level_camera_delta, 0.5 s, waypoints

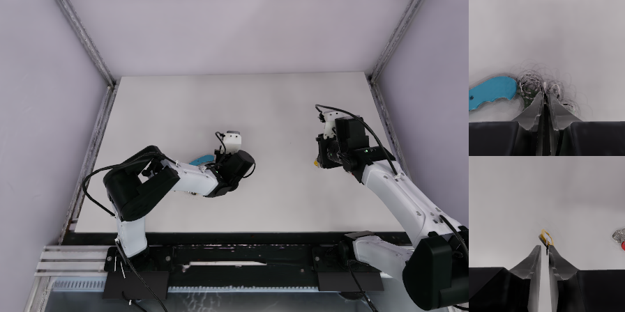R 254 724 400, -14 77 62, 98 0 21, 3. L -60 818 452, -10 47 88, 98 18 2, 2. Camera 853, -3 87 49, 100 3 0

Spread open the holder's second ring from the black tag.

R500500500500500500497 L498501499500500501517
